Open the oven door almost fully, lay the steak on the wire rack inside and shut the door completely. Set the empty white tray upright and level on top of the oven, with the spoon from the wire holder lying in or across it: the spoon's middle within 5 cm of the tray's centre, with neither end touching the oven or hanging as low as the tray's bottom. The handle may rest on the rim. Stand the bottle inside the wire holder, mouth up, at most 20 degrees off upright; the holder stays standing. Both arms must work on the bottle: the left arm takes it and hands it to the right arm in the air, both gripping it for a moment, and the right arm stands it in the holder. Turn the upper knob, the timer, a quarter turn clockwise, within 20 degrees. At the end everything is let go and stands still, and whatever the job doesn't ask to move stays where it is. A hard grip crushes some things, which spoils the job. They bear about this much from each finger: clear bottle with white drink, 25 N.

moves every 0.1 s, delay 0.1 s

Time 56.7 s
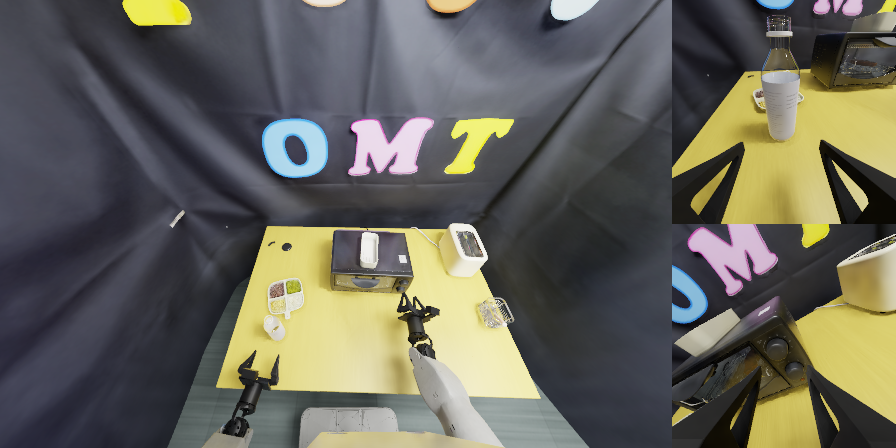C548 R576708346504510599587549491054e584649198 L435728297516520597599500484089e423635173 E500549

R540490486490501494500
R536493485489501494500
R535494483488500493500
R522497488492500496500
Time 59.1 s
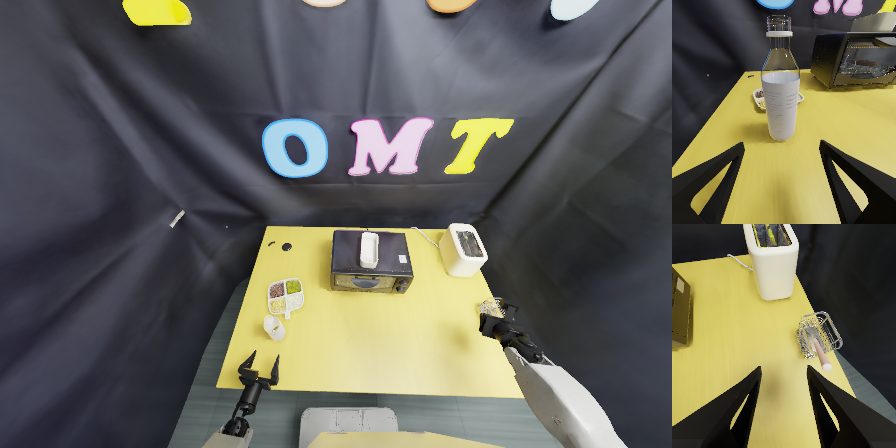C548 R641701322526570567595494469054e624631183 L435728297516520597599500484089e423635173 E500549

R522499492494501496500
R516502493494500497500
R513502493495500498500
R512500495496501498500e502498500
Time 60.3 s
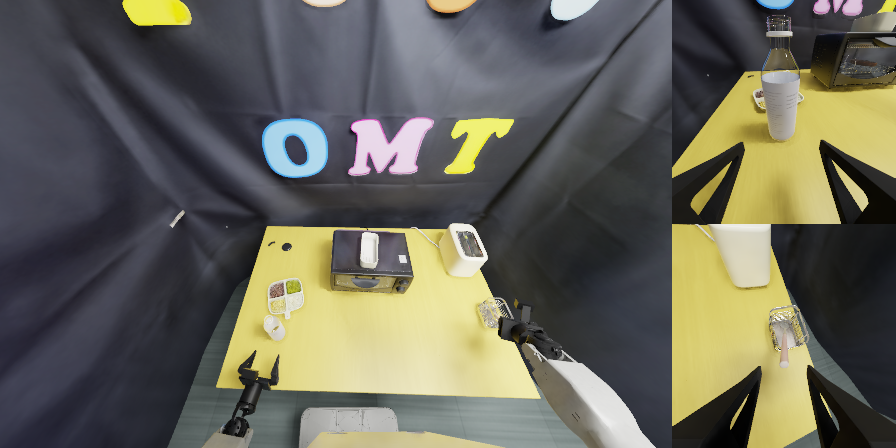C548 R654701318533575557593482469054e629627184 L435728297516520597599500484089e423635173 E500549

R502500499
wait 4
R502512500499500500496
R503525501
R506531509
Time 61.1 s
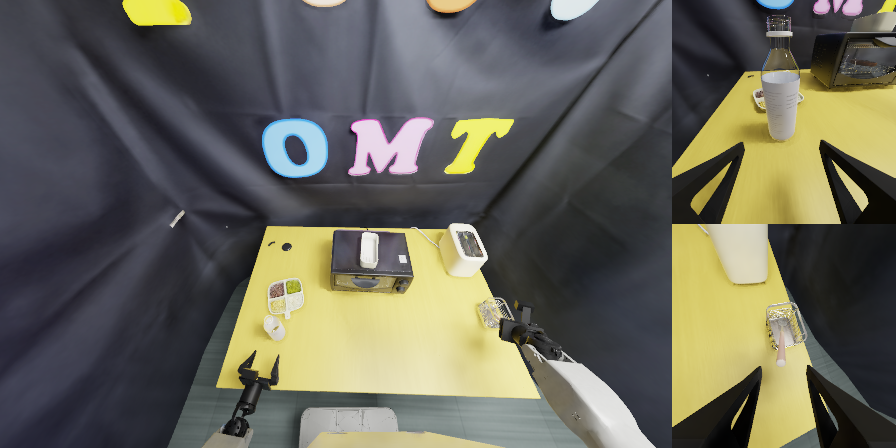C548 R656707316534577554593480469050e629628186 L435728297516520597599500484089e423635173 E500549

R509526520
R510516523
R508510519
R503505510502500501492
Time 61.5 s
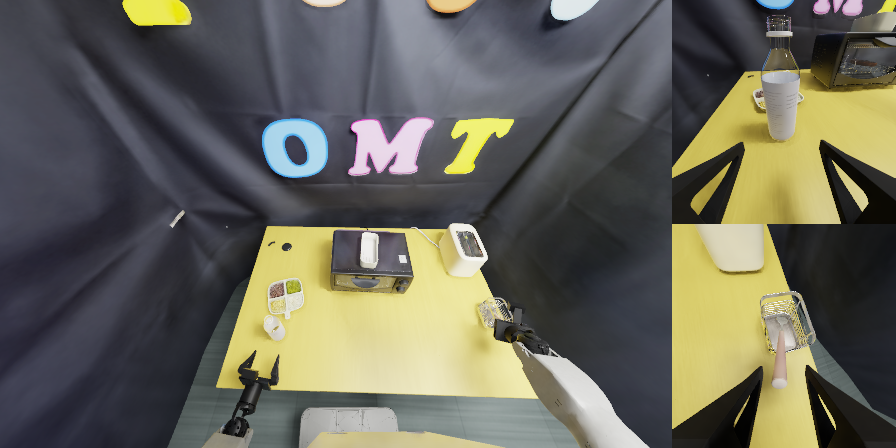C548 R660716322535577554593480468050e629631192 L435728297516520597599500484089e423635173 E500549

R498502505501499501492
R497500502501500501485
R497500502501500501485
R497500502500500500485
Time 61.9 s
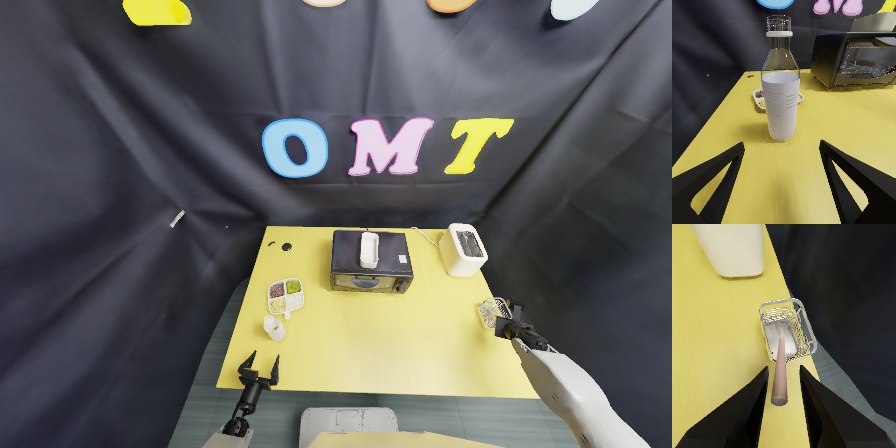C548 R660716323534576555593481469032e629631194 L435728297516520597599500484089e423635173 E500549

R498500501500499500485
R498500501501499500485
R499500500500500500489
R499499501500500500491
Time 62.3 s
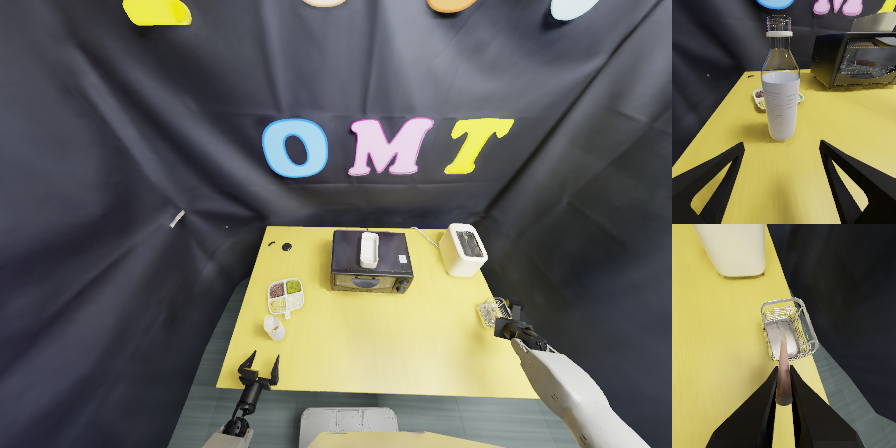C548 R659716323534576555593481469013e629631194 L435728297516520597599500484089e423635173 E500549

R500499500500500500495
R501500500500500500495
R498493495500500500495
R495484491
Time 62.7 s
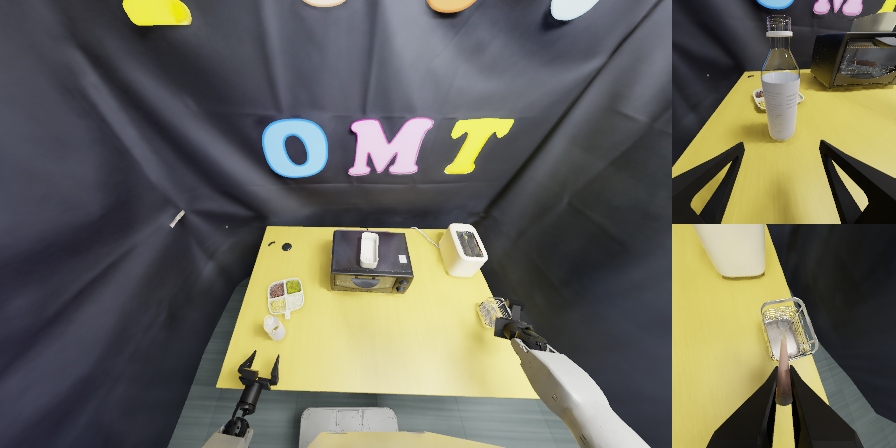C548 R659716323534576555593481469013e629631194 L435728297516520597599500484089e423635173 E500549

R492468487
R492458484
R494447488
R497442493e506487480
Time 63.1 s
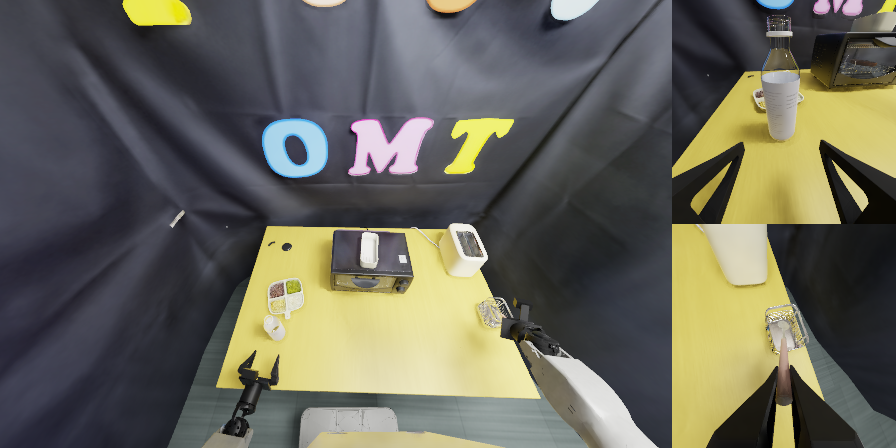C548 R657700319534576555593482469013e630627185 L435728297516520597599500484089e423635173 E500549

R498439496e507488484
R496439496
R496464497
R498488499
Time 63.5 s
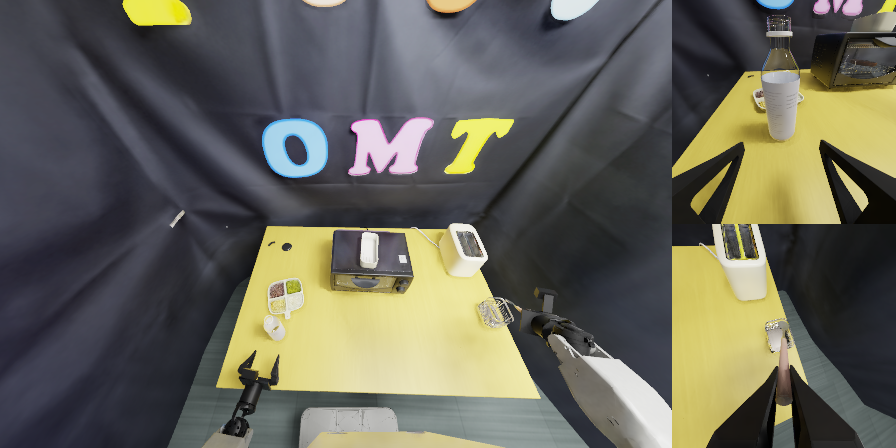C548 R656678318534576556593482469013e632624180 L435728297516520597599500484089e423635173 E500549

R498505497
R499504497
hold
hold
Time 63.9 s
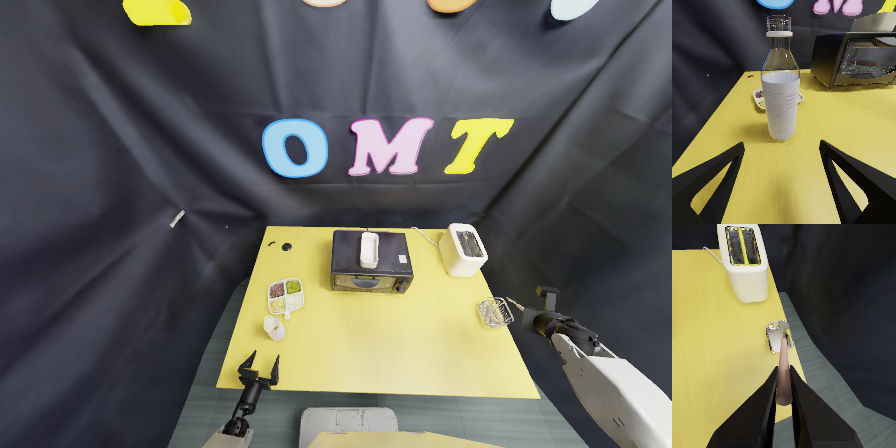C548 R656678318533576556593482469013e633623180 L435728297516520597599500484089e423635173 E500549

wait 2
R489496505501499500490
R478491510503498499490
R468488514504496499490
R465486516504495500490e508497507
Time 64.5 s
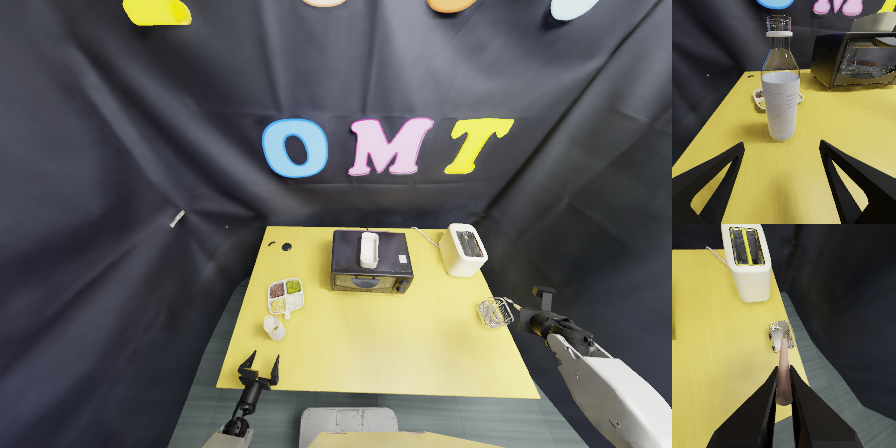C548 R651677318533575557594481470013e633623180 L435728297516520597599500484089e423635173 E500549

R468483517505496499490e512494509
R479485514504496498490
R480484515504497498490
R474485516504497498490
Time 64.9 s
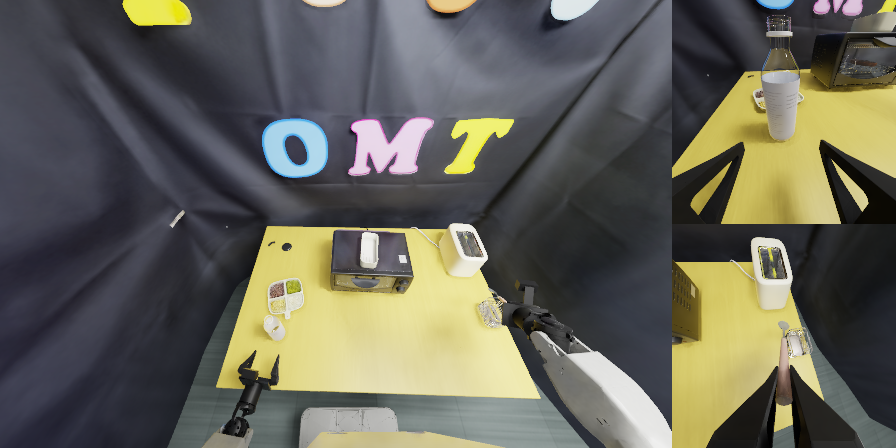C548 R639672323531572562595481474013e634623182 L435728297516520597599500484089e423635173 E500549

R467485517505496499490e506500513
R476487513504496500490e511495511
R478487513504496499490
R476484517505496497490
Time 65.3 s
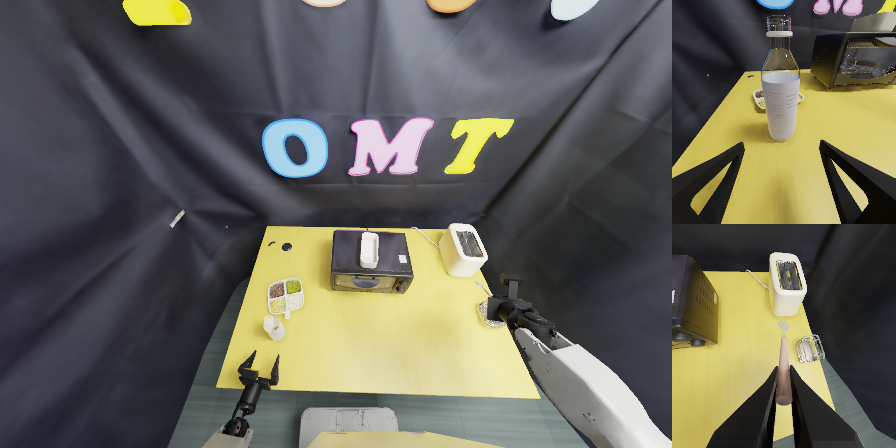C548 R628669327528570566596482478013e635624185 L435728297516520597599500484089e423635173 E500549

R466487518505496499490
R474489514504497500490
R477490514504498499490e500504513
R473491515505497498490e499505515
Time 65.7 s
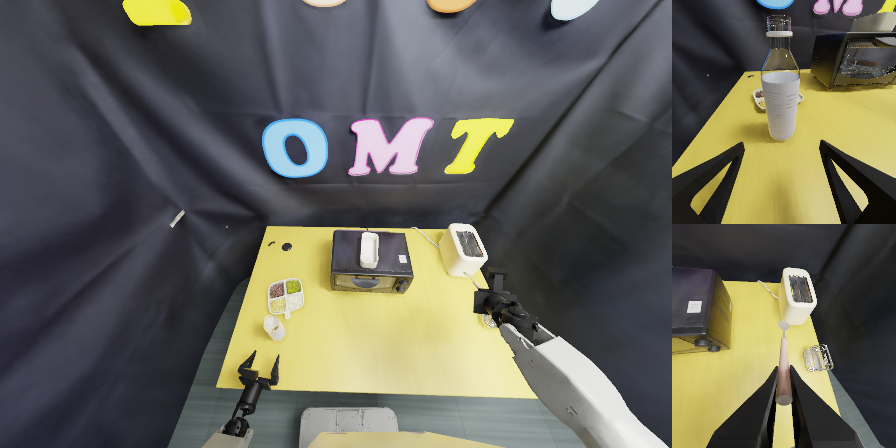C548 R617666332526566570596481481013e634626190 L435728297516520597599500484089e423635173 E500549

R465491518505495499490
R478490514504497499490
R477492514504497500490
R473494515505497499490
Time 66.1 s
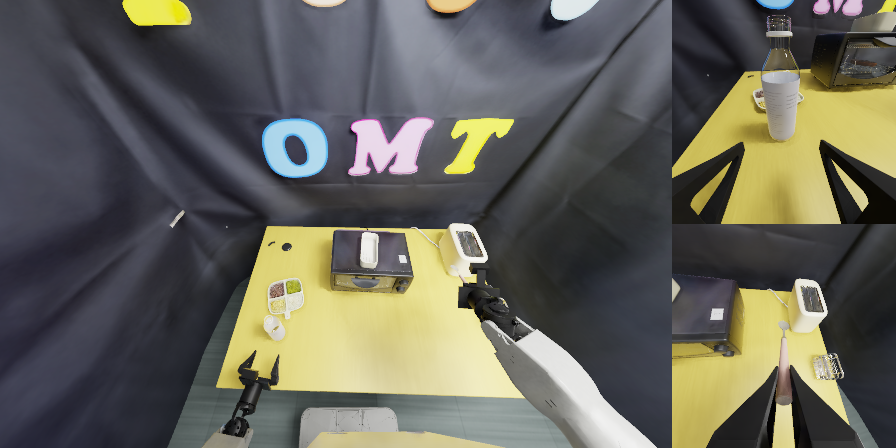C548 R607664336524562574597481485013e632629195 L435728297516520597599500484089e423635173 E500549

R463497516505496499490
R475496513504497500490
R477495514504498500490
R474497515505497499490e481514511
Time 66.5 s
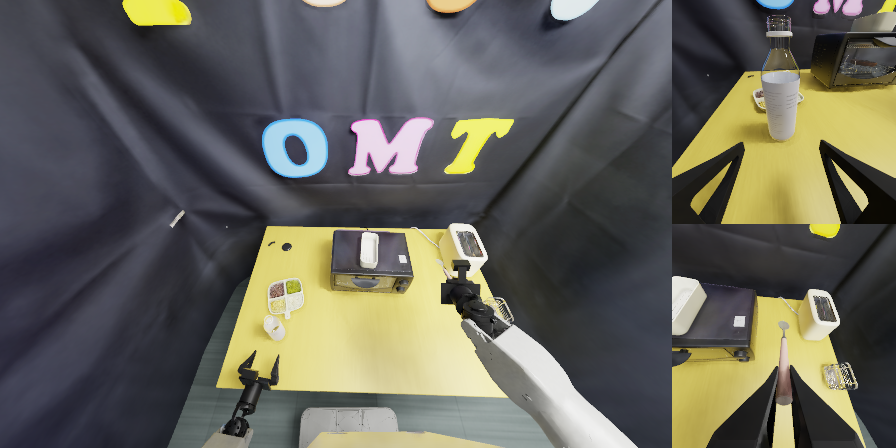C548 R594663341521558579597480489013e627634200 L435728297516520597599500484089e423635173 E500549

R464499517505496499490e477516513
R472500512504497501490
R473498513504497500490
R474496515505497498490
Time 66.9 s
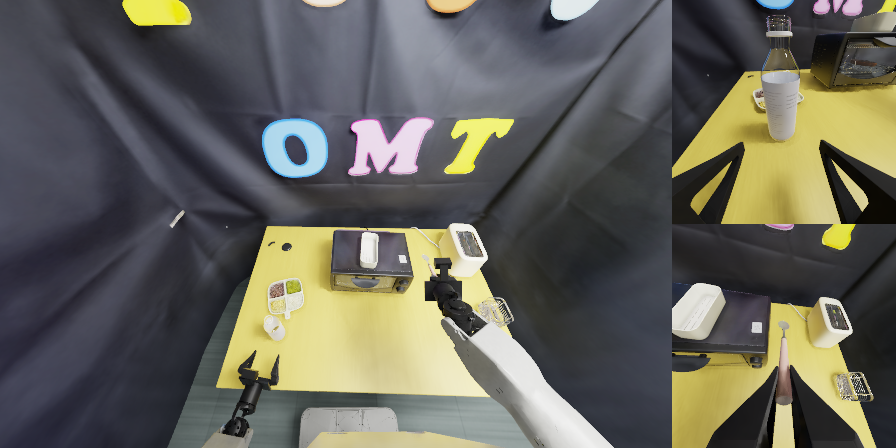C548 R583664345517555582598480493013e621637203 L435728297516520597599500484089e423635173 E500549

R466498517505496499490
R474498513504497500490e479511509
R476497514504498500490e478511509
R471499514504498499490
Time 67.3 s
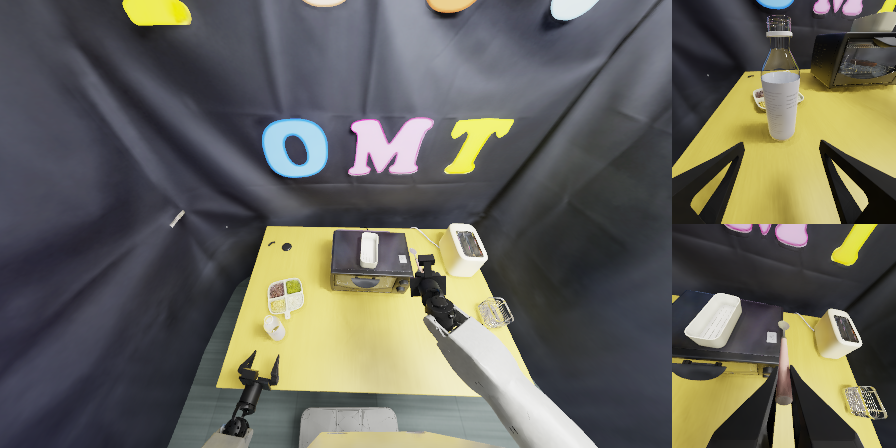C548 R572664350515550585598478496013e616641208 L435728297516520597599500484089e423635173 E500549

R462502515504496500490
R474496513504497500490
R477496514504497500490
R471497515505496499490e479508512
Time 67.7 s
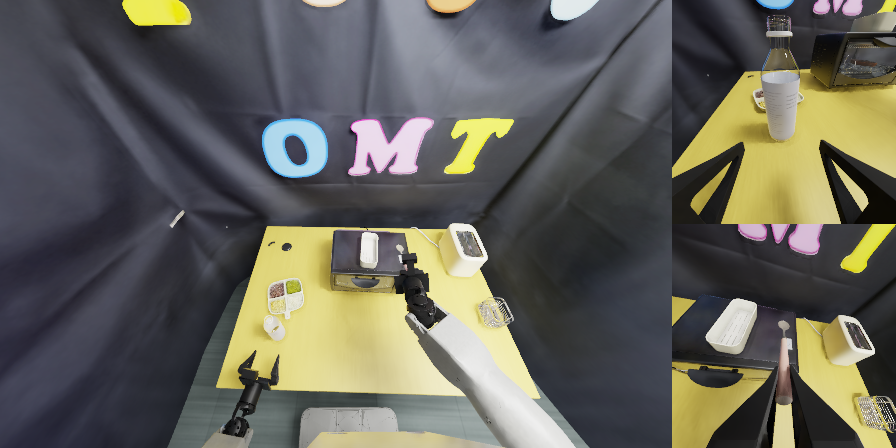C548 R561665353512547588598478499013e609644212 L435728297516520597599500484089e423635173 E500549

R463500516505496499490e475509514
R470500511503497501490
R471499512503497500490
R474498516504497499490
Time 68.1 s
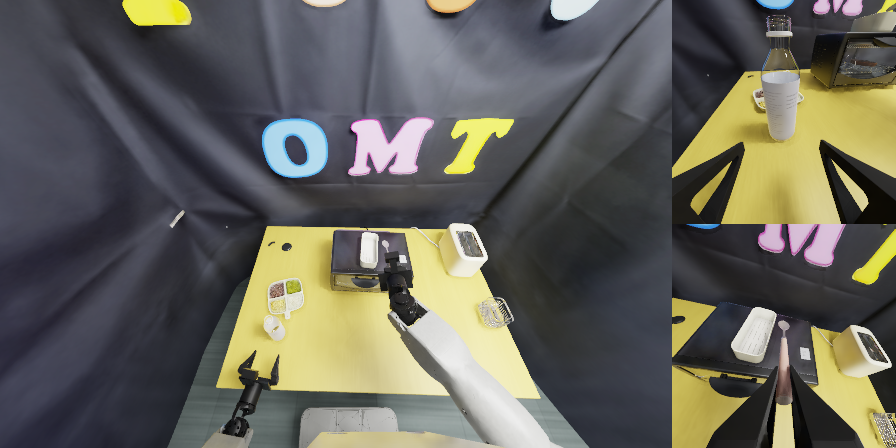C548 R548666357507543590597477503013e602647217 L435728297516520597599500484089e423635173 E500549

R467499518505496499490
R474499511504497500490e483504510
R482508511503498500490e484504508
R486517513503499500490
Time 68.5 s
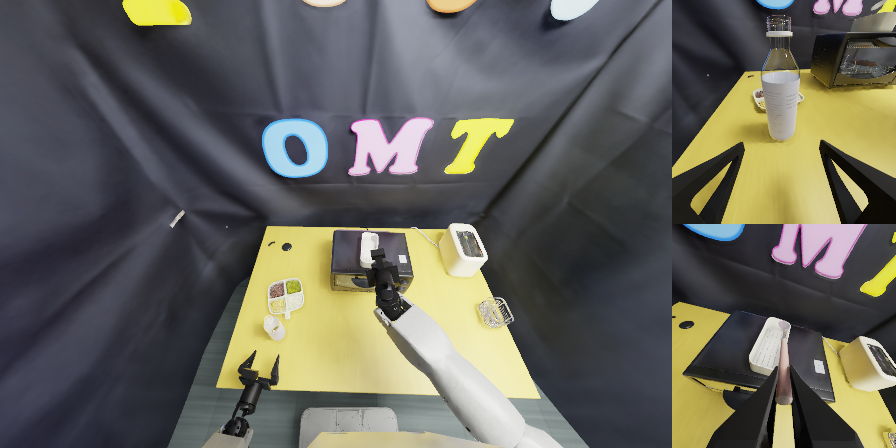C548 R538666363505537593597476505013e596648223 L435728297516520597599500484089e423635173 E500549

R485520510
R490515508
R495510507
R499511506
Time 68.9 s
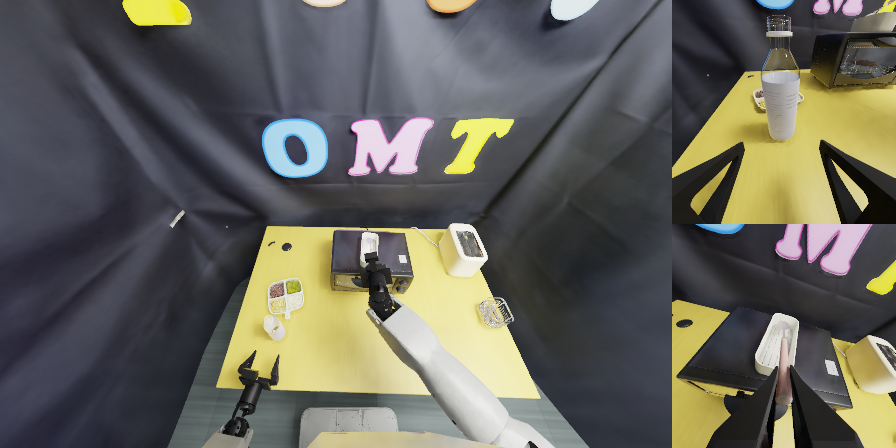C548 R534675365504537593597475506013e593649224 L435728297516520597599500484089e423635173 E500549

R500511505
R498508503
R497505503
R497505503
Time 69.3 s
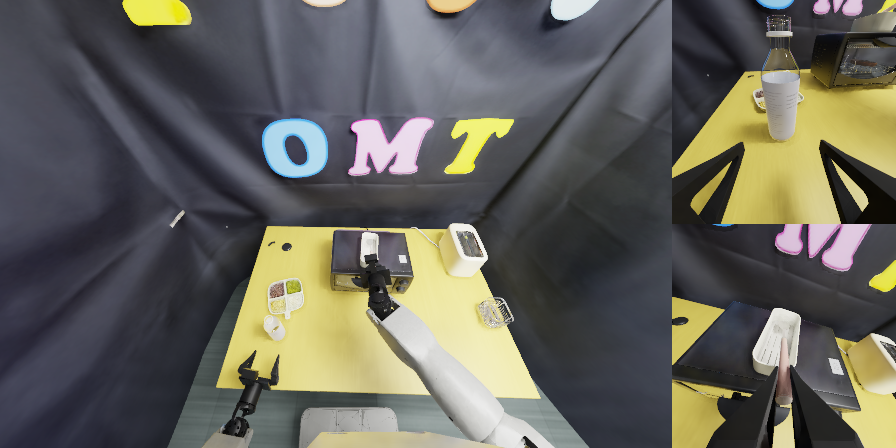C548 R535680366505537593597475505013e592649225 L435728297516520597599500484089e423635173 E500549

R497505504
R497504504
R497503503
R497500502501498500527
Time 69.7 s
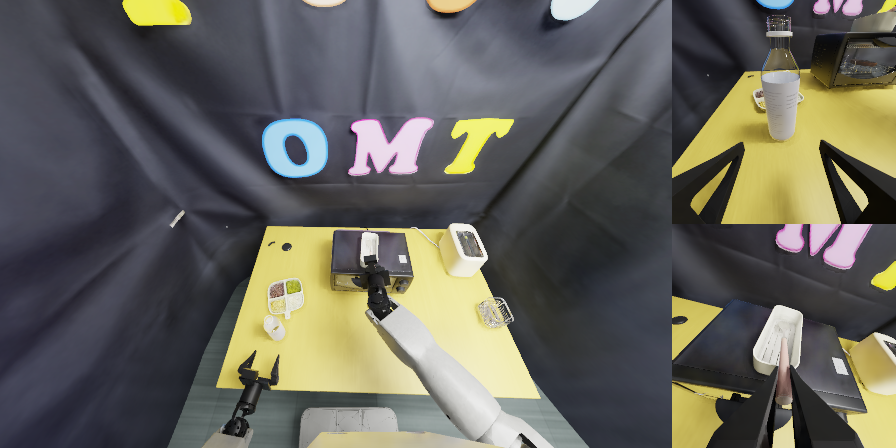C548 R535682367505537593597475505013e591649226 L435728297516520597599500484089e423635173 E500549

R497498502501498500527
R499497502501499500522
R499497501
R499498501
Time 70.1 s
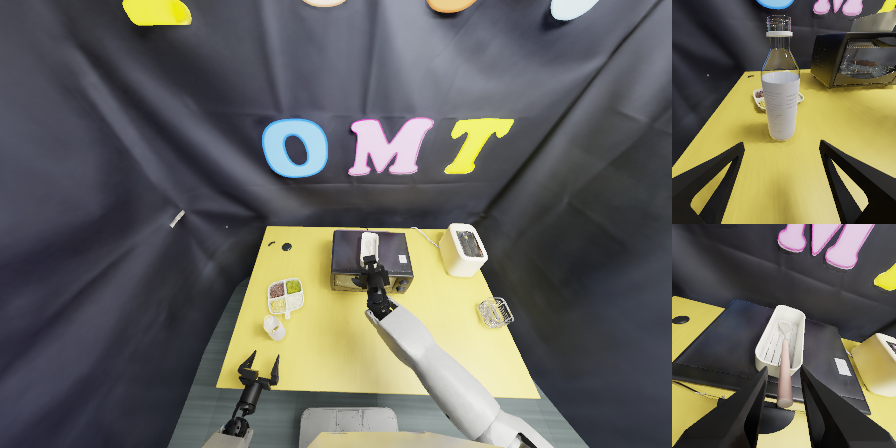C548 R534682367503537593597476506039e591649226 L435728297516520597599500484089e423635173 E500549

hold
hold
hold
hold
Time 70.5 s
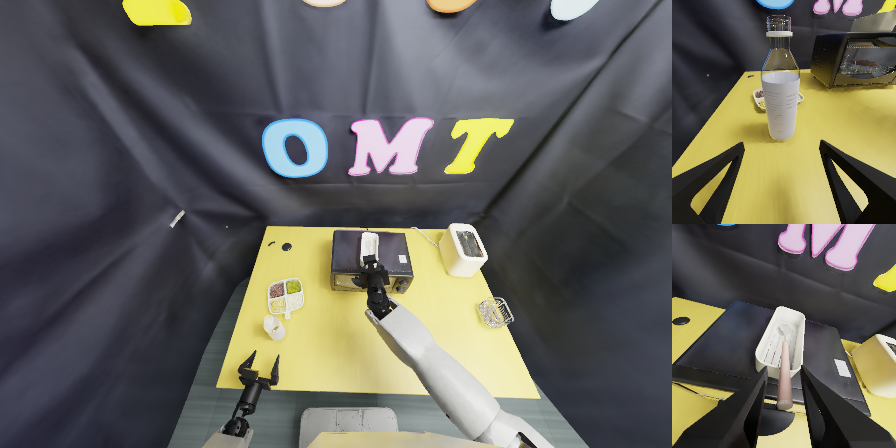C548 R534682367503536593597476506039e591649226 L435728297516520597599500484089e423635173 E500549

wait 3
L501501509
L502503518
L504505531
L505505539
L505502532
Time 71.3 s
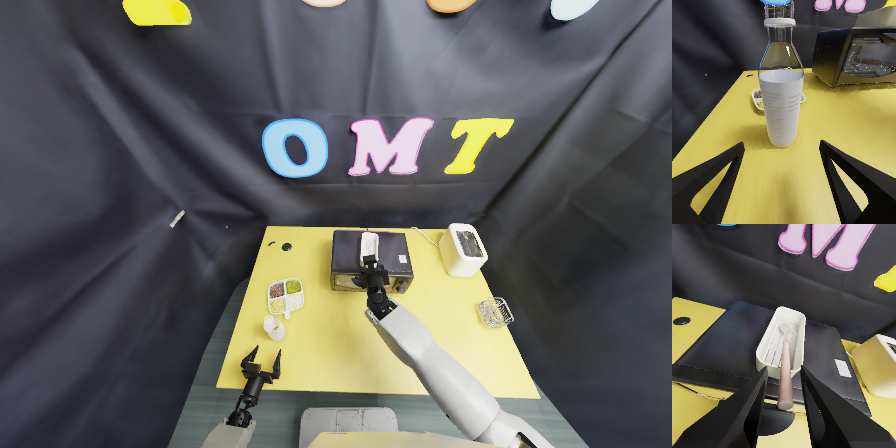C548 R534682367503536593597476506039e591649226 L436730306516520597599500484089e426638179 E500549

L505503531e514512522
L505507531e516513525
L504507521
L504501520501500499495
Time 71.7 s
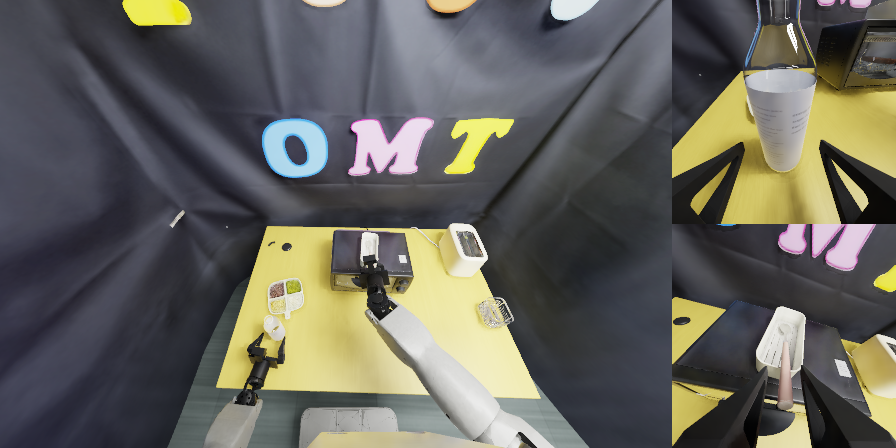C548 R534682367503536593597476506039e591649226 L437732315515520597599500484089e429642187 E500549

L503502518500500500495
L499503511499500500493
L502500505500500500493
L501500501500500500493
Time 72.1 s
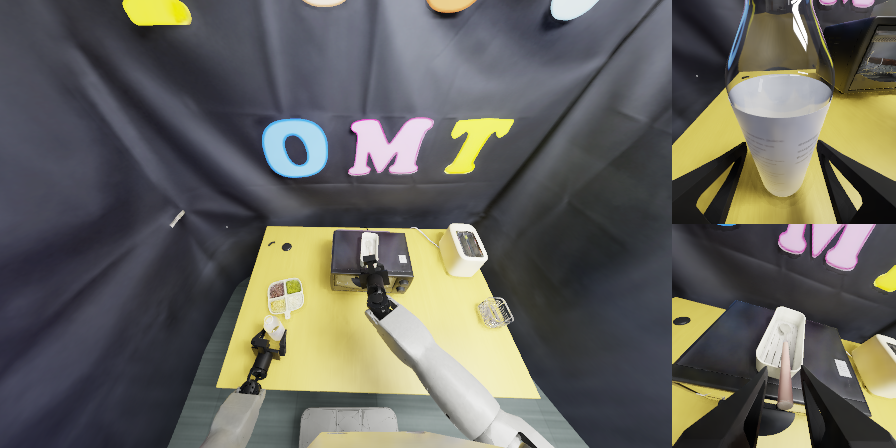C548 R534682367503536593597476506039e591649226 L438733321516520597599500484079e431644192 E500549

L500500500500500500493
L501500500500500500493
L500500500500500500493
L500500500500500500493
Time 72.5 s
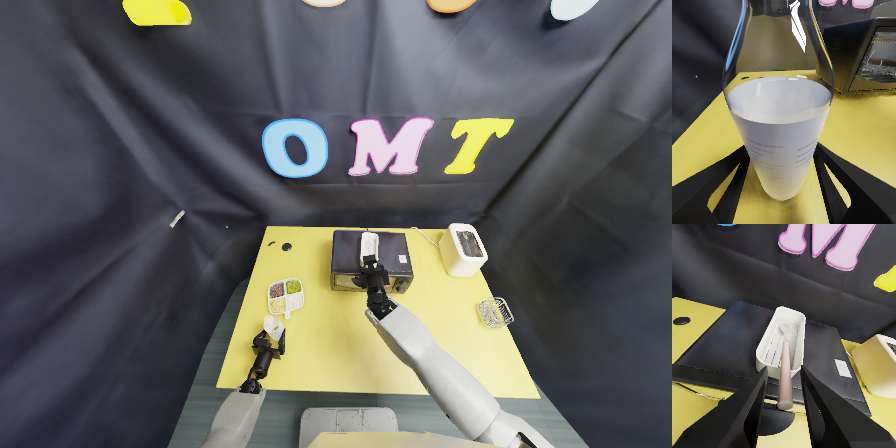C548 R534682367503536593597476506039e591649226 L438733321516520597599500484070e431644192 E500549

L500500500500500500493
L500500500500500500493
L500500500500500500493
L500500500500500500493
